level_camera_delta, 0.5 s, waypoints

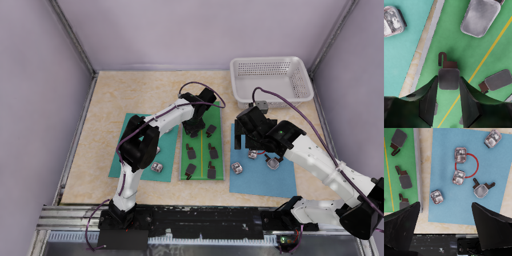R 190 770 393, 2 80 59, 100 -1 -1, 87. L -25 902 518, -15 93 33, 93 2 37, 33. Camera 954, -3 86 51, 100 3 0

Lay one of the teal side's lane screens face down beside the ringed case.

R500500500 L410472461502455499485
